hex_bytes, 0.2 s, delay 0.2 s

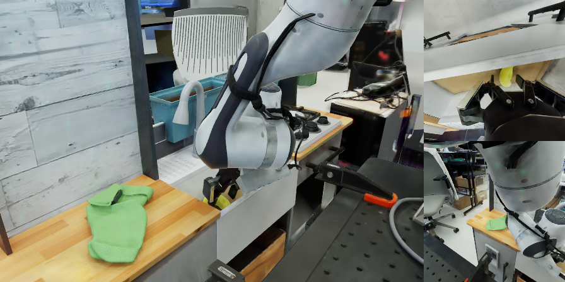R 26 506 749, -21 94 25, -79 -2 -61, 60. Camera 437, 0 42 91, 100 0 0

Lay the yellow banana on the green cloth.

8008017F67F7805808C51
